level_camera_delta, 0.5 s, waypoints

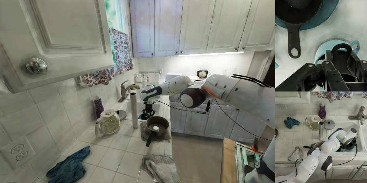R 78 629 838, -5 98 -17, 96 0 -30, 30. Camera 530, -2 36 93, 100 6 0

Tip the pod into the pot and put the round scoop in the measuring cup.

R501500499500500498514
